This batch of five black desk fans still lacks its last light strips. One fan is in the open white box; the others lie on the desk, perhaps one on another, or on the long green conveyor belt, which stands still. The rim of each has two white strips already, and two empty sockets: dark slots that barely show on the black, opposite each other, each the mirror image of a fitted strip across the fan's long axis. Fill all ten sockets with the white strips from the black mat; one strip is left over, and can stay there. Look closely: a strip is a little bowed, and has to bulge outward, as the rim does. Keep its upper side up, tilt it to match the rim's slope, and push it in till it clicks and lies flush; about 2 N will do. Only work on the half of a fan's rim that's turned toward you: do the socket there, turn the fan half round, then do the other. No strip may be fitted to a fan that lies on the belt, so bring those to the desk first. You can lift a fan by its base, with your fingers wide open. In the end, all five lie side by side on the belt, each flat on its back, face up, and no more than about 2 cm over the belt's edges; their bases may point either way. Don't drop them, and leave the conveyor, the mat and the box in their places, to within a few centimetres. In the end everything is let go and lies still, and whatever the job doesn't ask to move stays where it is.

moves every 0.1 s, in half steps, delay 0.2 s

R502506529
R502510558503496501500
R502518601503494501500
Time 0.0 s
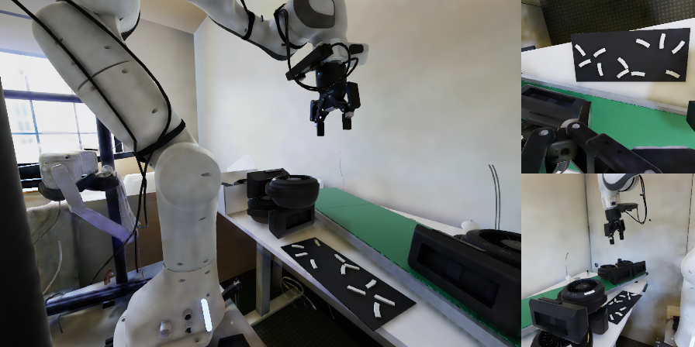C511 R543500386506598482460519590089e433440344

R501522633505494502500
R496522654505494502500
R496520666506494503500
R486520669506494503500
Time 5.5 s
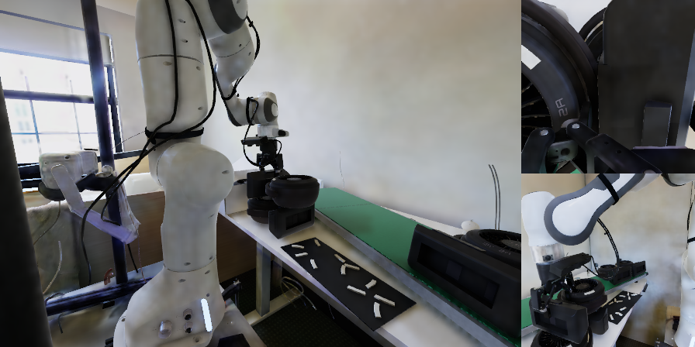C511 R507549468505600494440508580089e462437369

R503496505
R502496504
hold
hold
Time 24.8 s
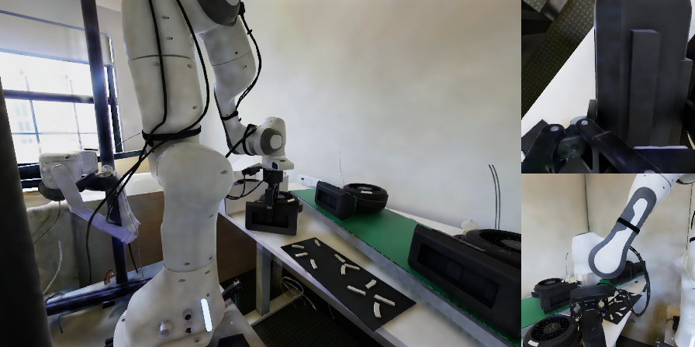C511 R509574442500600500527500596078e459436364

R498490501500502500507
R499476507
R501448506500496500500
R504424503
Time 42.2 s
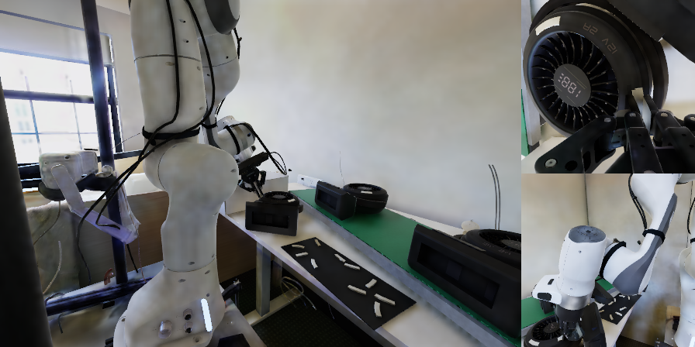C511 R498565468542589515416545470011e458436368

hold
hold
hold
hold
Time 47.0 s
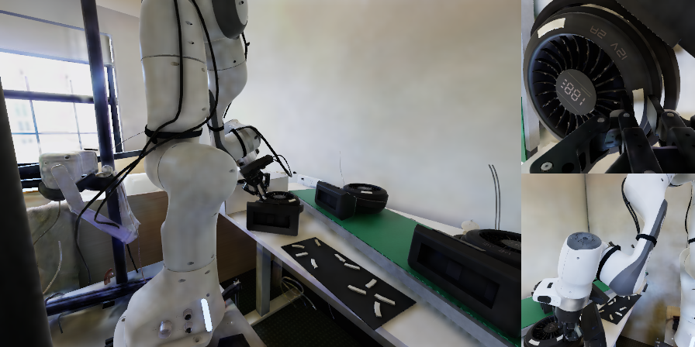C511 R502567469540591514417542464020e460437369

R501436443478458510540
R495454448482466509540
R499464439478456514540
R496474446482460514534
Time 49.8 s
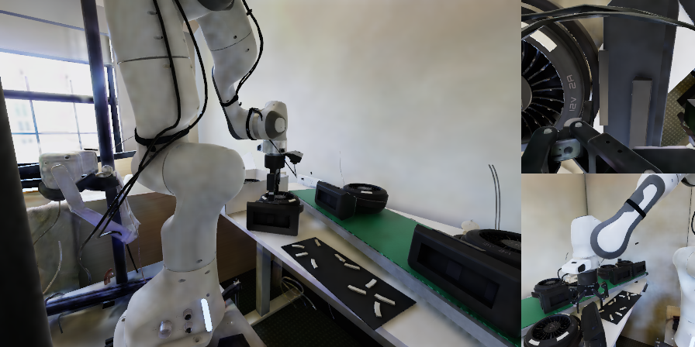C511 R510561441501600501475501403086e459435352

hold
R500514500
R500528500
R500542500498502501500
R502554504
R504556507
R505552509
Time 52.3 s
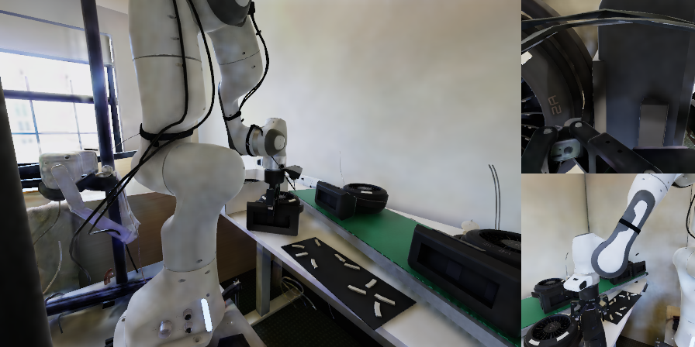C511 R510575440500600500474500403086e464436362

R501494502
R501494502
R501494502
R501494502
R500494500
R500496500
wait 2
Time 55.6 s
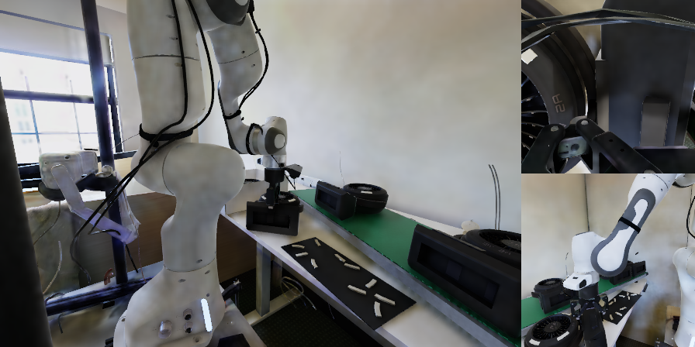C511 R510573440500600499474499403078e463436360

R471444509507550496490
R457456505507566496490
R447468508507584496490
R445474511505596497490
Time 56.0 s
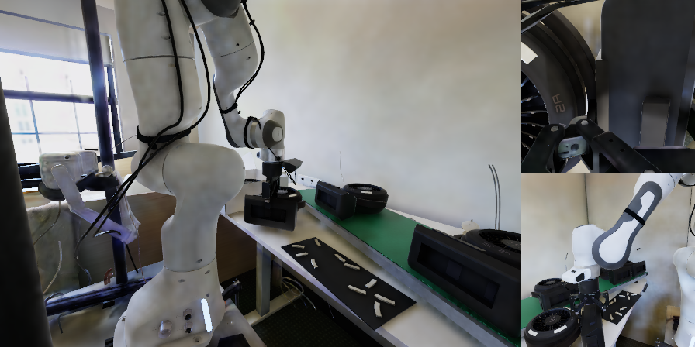C511 R505567441500600501456501410078e460435356

R450478522505606497490
R457478534505610497490
R470478546504612495490
R479478554504614495490
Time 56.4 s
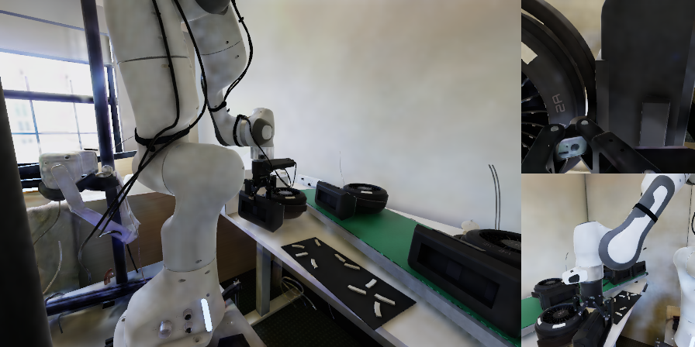C511 R495567443500600500418500443078e456435354

R493478567504616495490
R503478578505616497490
R517482586504616498490
R526486591503614501490
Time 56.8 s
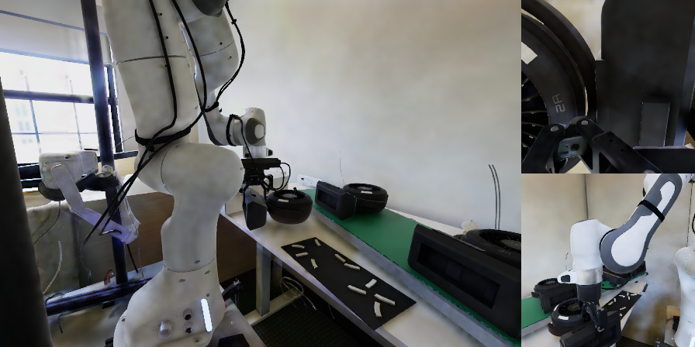C511 R491566448502600501400502498078e454435357

R539488590503614501490
R550490589500614500490
R563490584499614498490
R571490582499614498490
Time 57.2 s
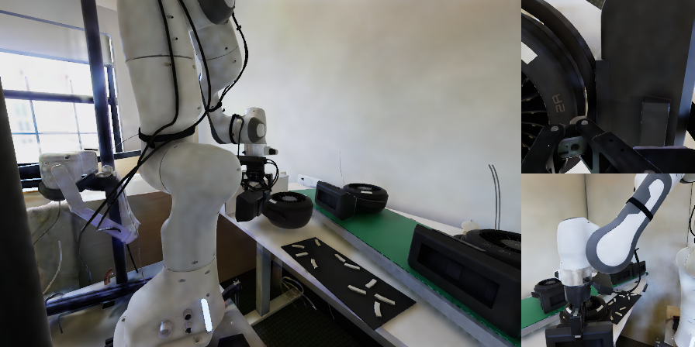C511 R493565458501600502416500555078e458436364

R579490576499614498490
R583492571499614498490
R588492562499612498490
R590492554499610498490
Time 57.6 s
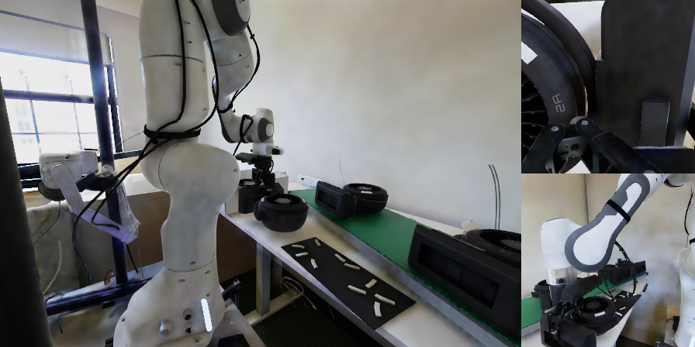C511 R502565467501600501461499592078e465437371

R591492547497602499490
R588492541497596499490
R579492537496584497490
R572492534496574497490
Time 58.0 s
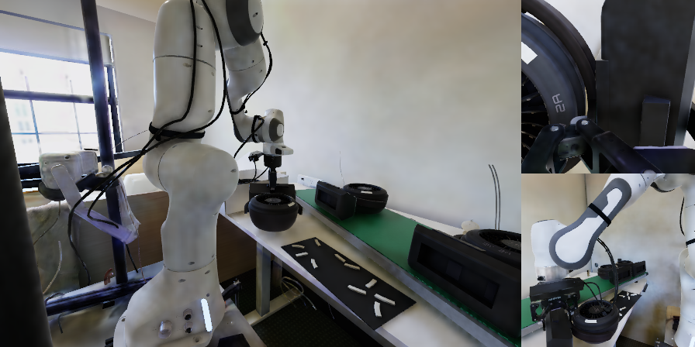C511 R513565472500600501514499599078e471440377

R562494531496560497490
R555496527496552497490
R546502523498540496490
R540508520498532496490
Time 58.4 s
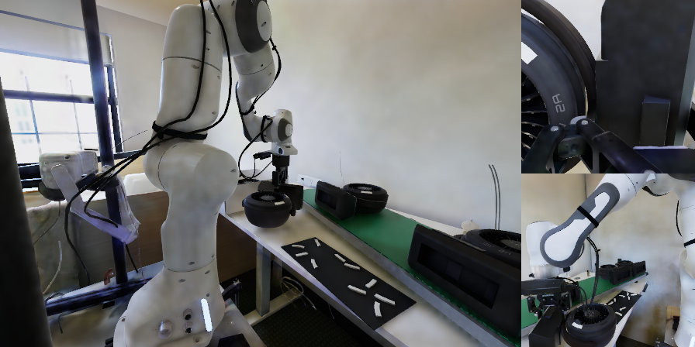C511 R520565475499600501546499589078e475442380

R531516515497520495490
R526520515497514495490
R522522516497508495490
R520524516500506496490
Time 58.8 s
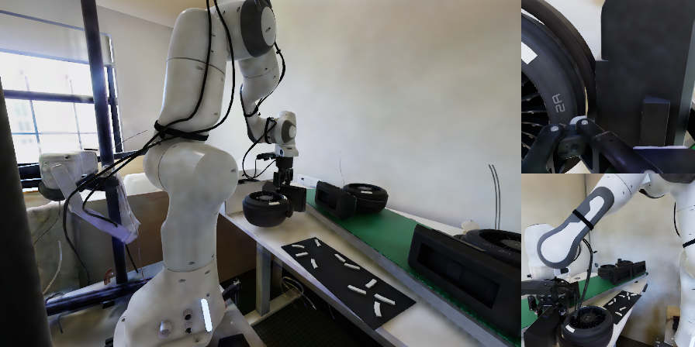C511 R523567476499600500557501582078e478443382

R520520516
R520518516
R519514515
R516512514
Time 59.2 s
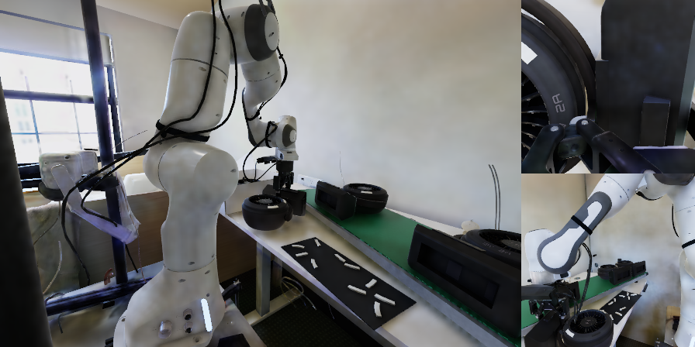C511 R523571476498600500558502581078e480444384

R515512510499502494490
R513512507
R512512505
R511514503
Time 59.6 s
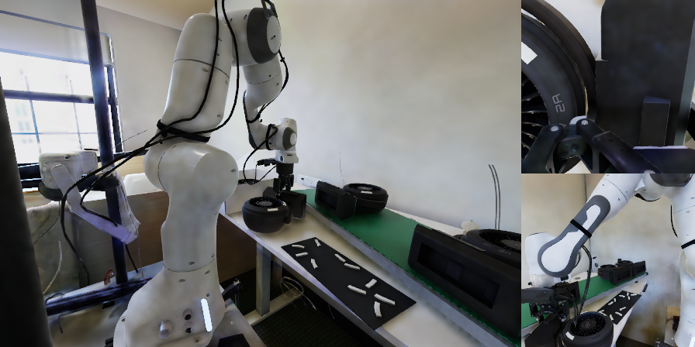C511 R523573475497600499558502581078e481445385

R511512503
R511512503
R513510502
R513510502
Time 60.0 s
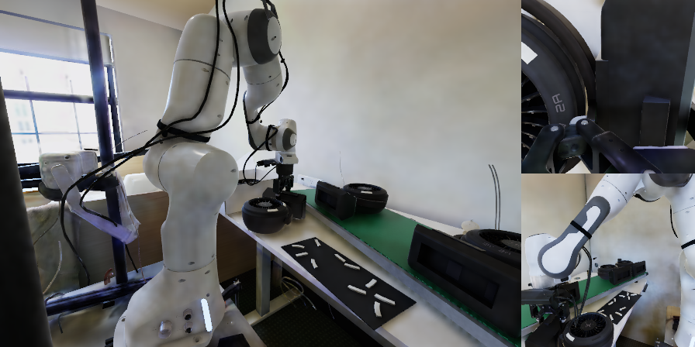C511 R523574476498600499559502581078e481445385

R510508502
R510508502
R507508501
R507508501
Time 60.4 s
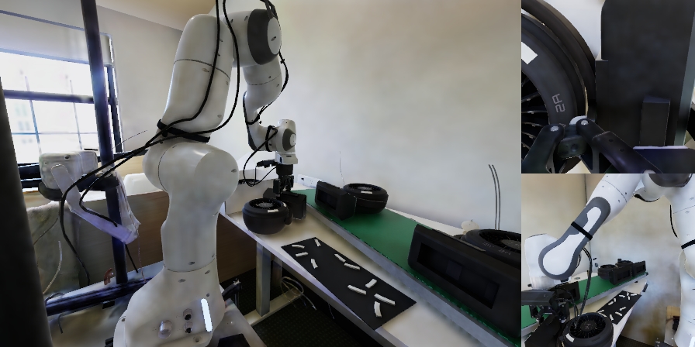C511 R523574476500600499559501581078e481445385

R507508501
R503508501500500500514
R499508498500500500507
R499496498500500500507
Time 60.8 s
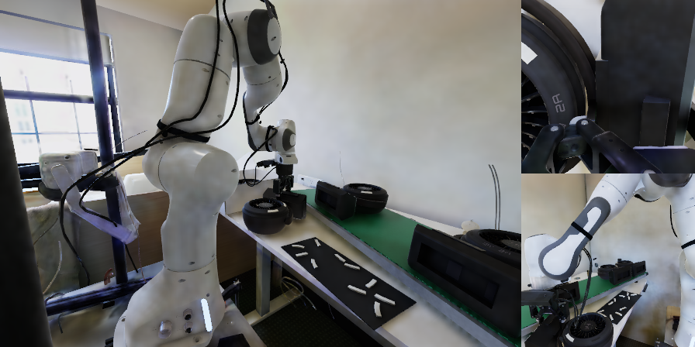C511 R523574476500600499559501581078e481445385

R498482501
R496454497
R496428493500496500500
R494408467500482500500
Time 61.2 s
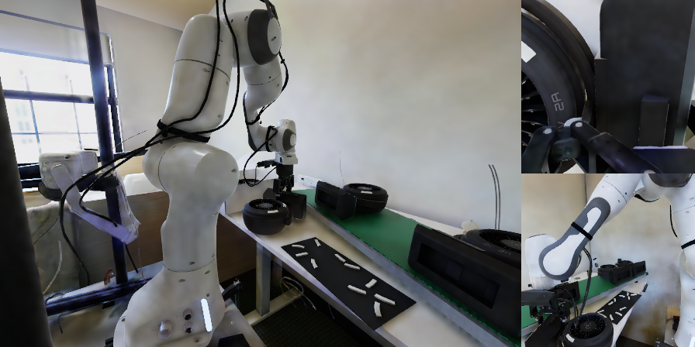C511 R524574476500600499559500581085e480444384

R490398444498466501500
R487412398497440504460
R482432360498422505460
R481458329498402505460
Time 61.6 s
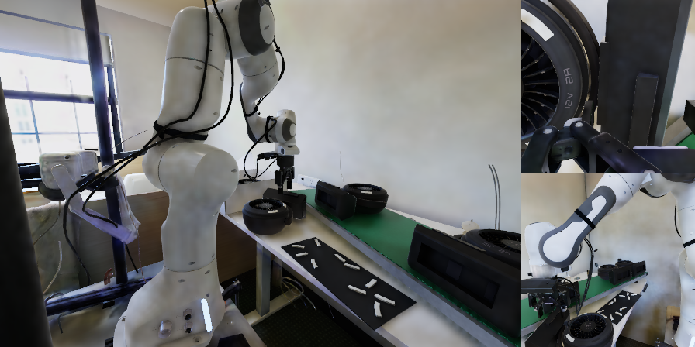C511 R525561472502600499547499588082e474441377

R480476314498390505460
R484486321500382504461
R482490369502412504471
R487492378502406504481
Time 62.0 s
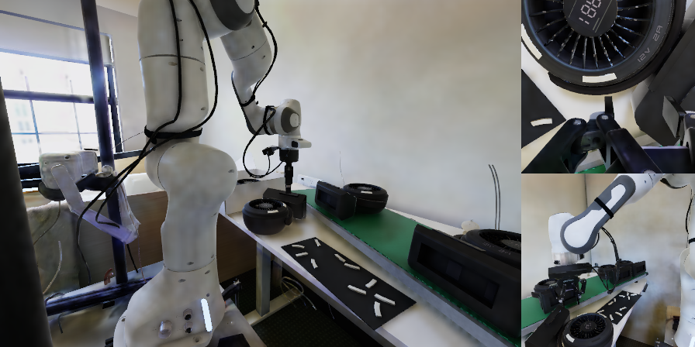C511 R526557449501600498497502600042e464436365

R502494390504394503491
R517496387504378503500
R538502398504372503500
R551506409503368501500
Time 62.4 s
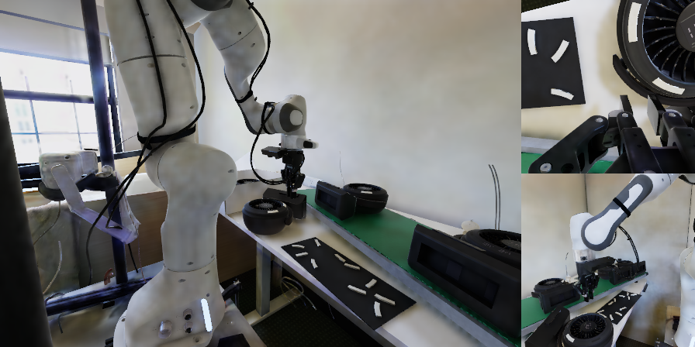C511 R527556432500600498449502586022e458435355

R562532429503374501500
R567556444503380501500
R566590458500398500500
R565618470498410501500
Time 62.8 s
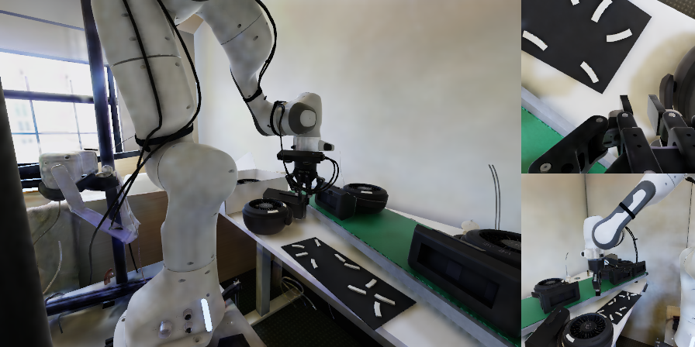C511 R536559419501600500408500540022e459435352

R553626481498432501500
R542626489496448502500
R526604498498468501500
R514584506499482503500
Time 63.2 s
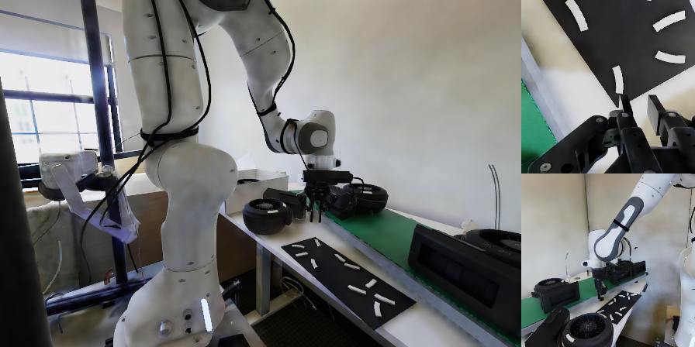C511 R545575413501600499400501503022e469436359

R510556510501490502500
R509536513503494501500
R511518512503494501500
R509508513
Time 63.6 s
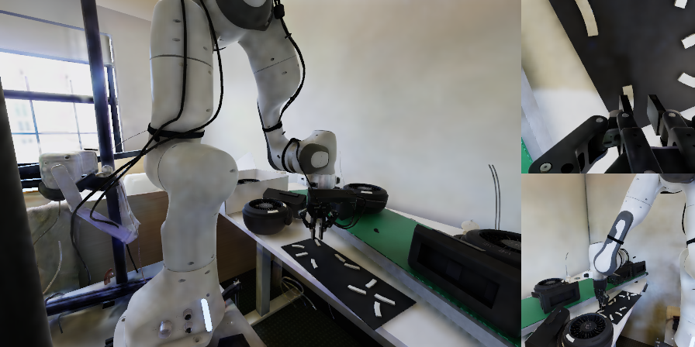C511 R545586412501600498400501497022e477439367

R508502511
R508500511
R506500511
R506500511
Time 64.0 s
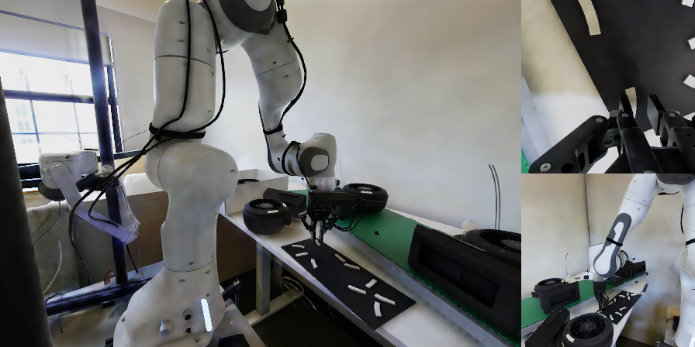C511 R546587413501600498400501496022e479439369

R505502509
R504502507
R502502504
hold
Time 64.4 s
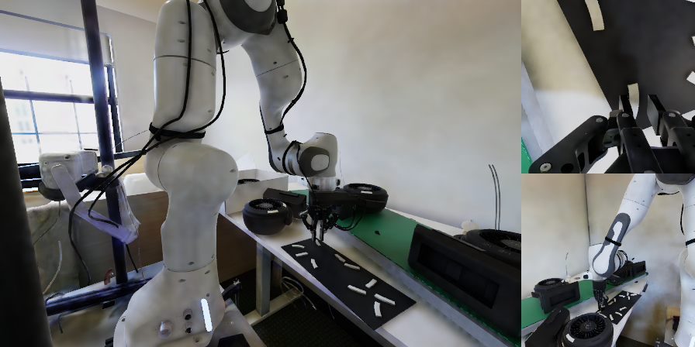C511 R547587414501600499400501495022e479439369

hold
hold
hold
R498502501
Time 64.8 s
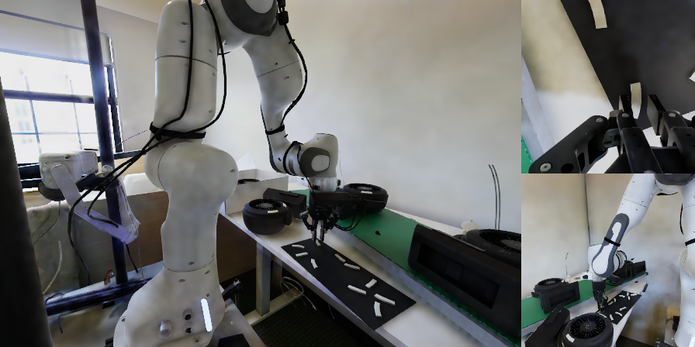C511 R547587414500600499400500495022e479440370

R498506501
R499510503
R501514502
R503514501
R503514501
R503512501
R503510501
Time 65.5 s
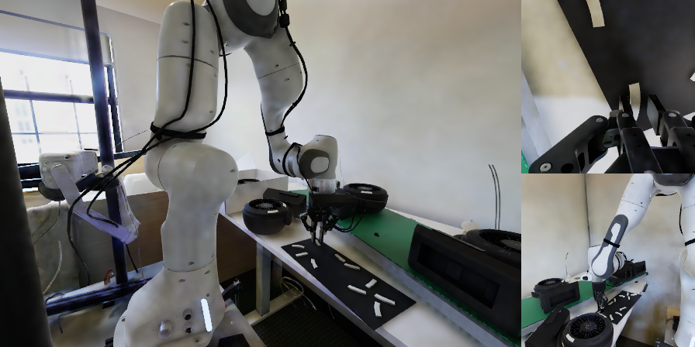C511 R546589414500600499400500495022e480440371

R503508501
R503504501
R503502501
hold
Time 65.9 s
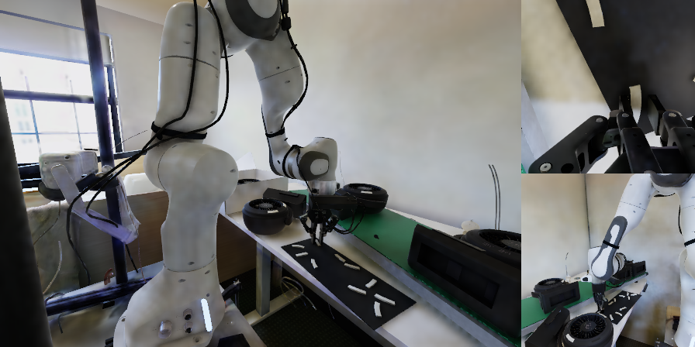C511 R546590414500600499400500495022e481440372

hold
hold
hold
hold
hold
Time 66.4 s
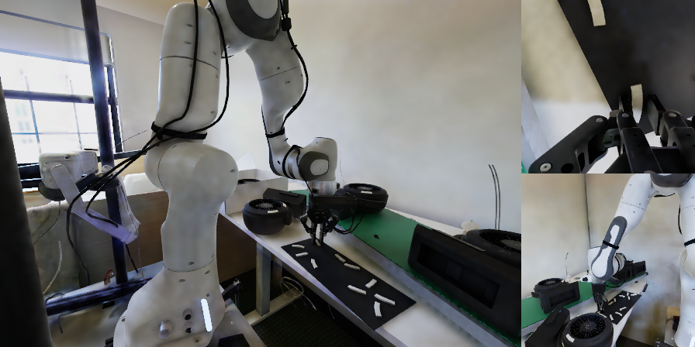C511 R547590414500600499400500495022e481441372

R501500497501502502478
R501500497501502502478
R501500497500500500482
R501500497500500500489
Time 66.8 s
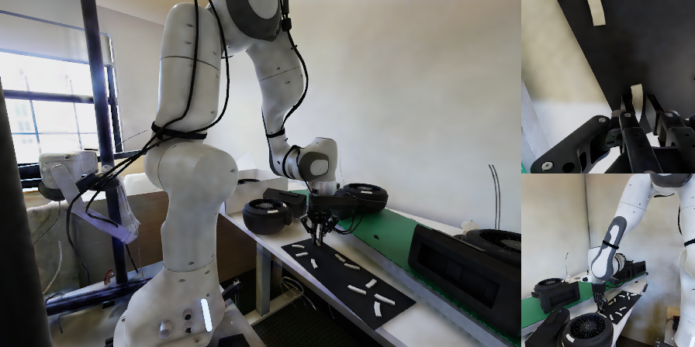C511 R546591415500600500400500495011e481441372

R501500497500500500489
R501500497500500500489
hold
hold
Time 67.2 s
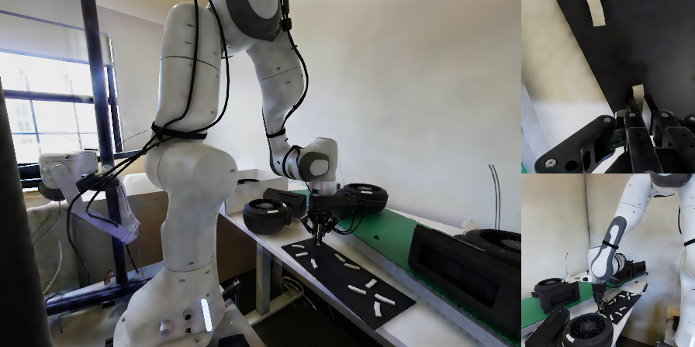C511 R547591414500600500400500496011e481441372

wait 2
R500486500
R500472500
R497440506
R490410512
R478378527
